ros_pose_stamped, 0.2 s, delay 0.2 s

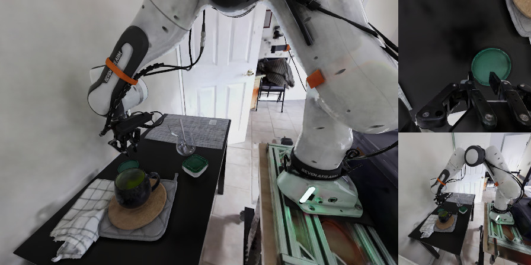R 661 27 66, -1 2 -100, 23 97 2, 30. Camera 208 414 479, 28 -80 -54, -95 -30 -4
pose: {position: {x: 0.6615, y: 0.0271, z: 0.0661}, orientation: {x: -0.117, y: -0.993, z: -0.010, w: 0.007}}
gripper: {position: 0.0296}

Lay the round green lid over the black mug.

pose: {position: {x: 0.6673, y: 0.0233, z: 0.0631}, orientation: {x: -0.123, y: -0.992, z: 0.004, w: 0.002}}
gripper: {position: 0.0305}
